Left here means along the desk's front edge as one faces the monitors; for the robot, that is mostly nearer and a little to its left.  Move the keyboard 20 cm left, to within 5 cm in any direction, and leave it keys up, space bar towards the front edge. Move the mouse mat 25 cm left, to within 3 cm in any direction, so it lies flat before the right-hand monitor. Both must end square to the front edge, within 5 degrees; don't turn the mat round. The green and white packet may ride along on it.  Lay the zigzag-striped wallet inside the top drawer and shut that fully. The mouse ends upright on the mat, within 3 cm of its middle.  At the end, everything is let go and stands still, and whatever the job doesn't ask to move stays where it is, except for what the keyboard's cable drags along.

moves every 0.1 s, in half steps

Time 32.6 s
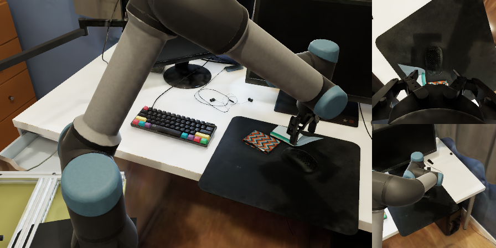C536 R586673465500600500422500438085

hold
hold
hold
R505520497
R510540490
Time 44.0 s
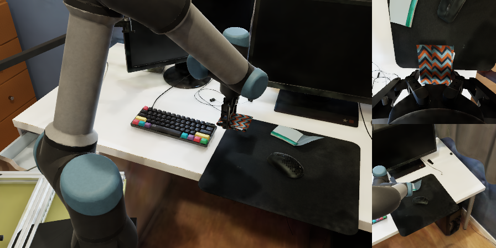C536 R530673488501600502468502405078

R358496470506442499490
R359496473506442499490
R357496472506444499490
R359496473504444498490
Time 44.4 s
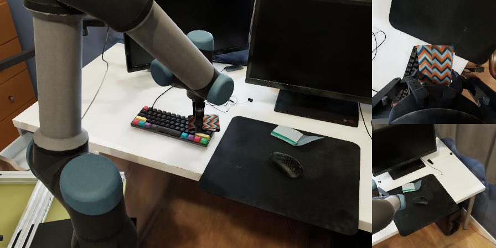C536 R504672483500600506504506400078

R358496470506444499490
R359496473507442498490
R357498472506444499490
R357498475506444499490
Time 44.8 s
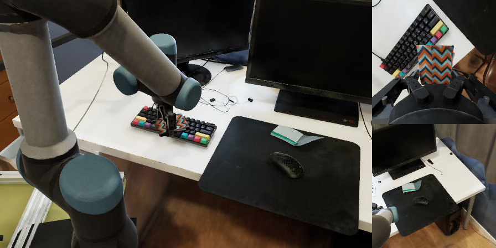C536 R477671478499600509539509408078

R357500475506448499490
R358502477506450499490
R355504481507454501490
R356504483507456501490
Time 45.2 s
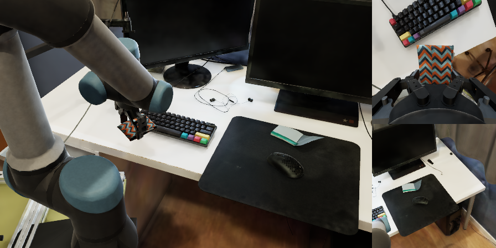C536 R451671474496599512566512426078

R356504486509460502490
R356506486506462502490
R355508488508464503490
R355510488508464503490
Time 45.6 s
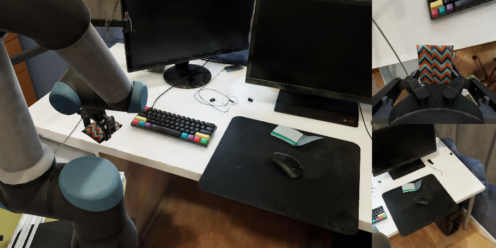C536 R425672472491598516582516445078

R371510490505468504490
R385510491503472502490
R421508494503482502490
R447506494503488502490
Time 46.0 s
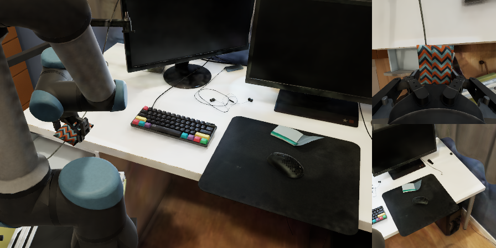C536 R406673471487598517589519459078

R478504498
R490504497
R498504499
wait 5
R483504505
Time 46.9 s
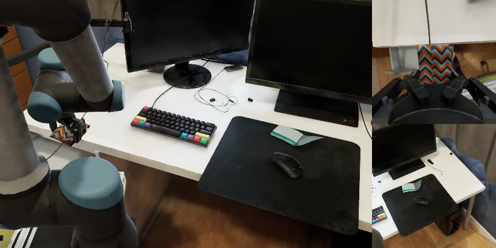C536 R403673471486598517590520460078

R467506510
R444512517500500503490
R433514521502500504490
R432526525501500506490
